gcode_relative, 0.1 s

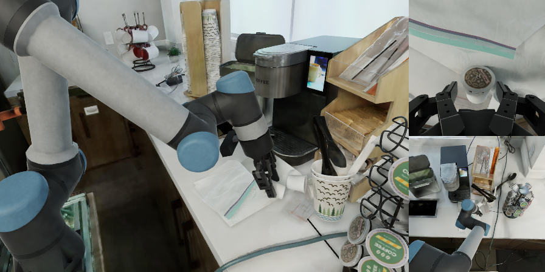R 558 -137 41, 24 -24 -94, 71 70 0, 57. Camera 208 -551 488, 34 81 -48, 90 -42 -8

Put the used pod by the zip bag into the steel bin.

G91 G1 X0.8 Y-0.8 Z-3.3 A0.0 B0.0 C0.0 S57.3
